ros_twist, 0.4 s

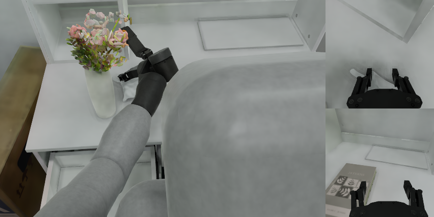R 469 -337 218, 94 25 -23, 26 -97 3, 72. L 668 150 32, 60 44 -67, 58 -81 0, 40. Camera -76 86 752, 63 -5 -78, -8 -100 0

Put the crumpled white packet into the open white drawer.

right_twist: {linear: {x: 0.000, y: 0.000, z: 0.000}, angular: {x: 0.00, y: 0.00, z: 0.00}}
right_gripper: {position: 0.072}
left_twist: {linear: {x: -0.091, y: -0.079, z: 0.001}, angular: {x: 0.00, y: 0.00, z: -0.26}}
left_gripper: {position: 0.040}
